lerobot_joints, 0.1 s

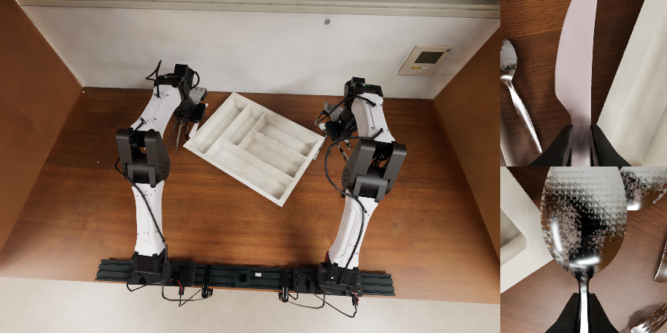R joints -7 135 123 -74 -2 -32, 476 -304 84, 7 2 -100, 42 -91 1, 6. L joints -4 137 128 -63 3 9, 538 211 83, 26 -8 -96, -22 -98 2, 13. Camera -29 -22 819, 45 2 -89, 5 -100 0
{"right_j1.pos": -6.8, "right_j2.pos": 134.7, "right_j3.pos": 122.8, "right_j4.pos": -73.7, "right_j5.pos": -1.7, "right_j6.pos": -32.3, "right_grip.pos": 6, "left_j1.pos": -4.1, "left_j2.pos": 137.1, "left_j3.pos": 128.0, "left_j4.pos": -63.1, "left_j5.pos": 3.2, "left_j6.pos": 9.0, "left_grip.pos": 13}

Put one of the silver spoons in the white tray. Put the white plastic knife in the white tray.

{"right_j1.pos": -2.7, "right_j2.pos": 133.8, "right_j3.pos": 127.7, "right_j4.pos": -75.2, "right_j5.pos": -3.0, "right_j6.pos": -36.5, "right_grip.pos": 0, "left_j1.pos": -8.5, "left_j2.pos": 135.5, "left_j3.pos": 131.1, "left_j4.pos": -63.3, "left_j5.pos": 0.9, "left_j6.pos": 6.1, "left_grip.pos": 0}
